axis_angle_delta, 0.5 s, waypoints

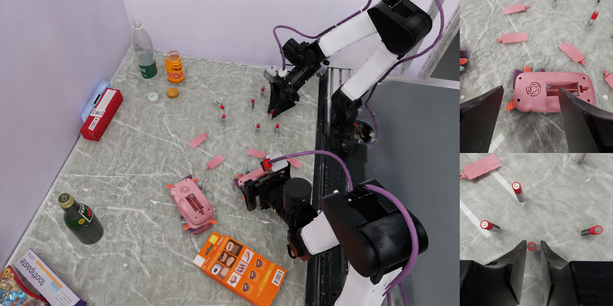R 220 -304 37, 58 61 -54, 72 -69 0, 20. L 234 -23 66, 64 -73 -24, -75 -66 0, 74. Camera 216 461 850, 10 -58 -81, -98 -19 1

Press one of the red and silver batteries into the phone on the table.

right gripper: 0.0
left position: -0.3 0.0 -1.7; rotation: -0.94 -0.33 0.10 1.5; gripper: 0.0
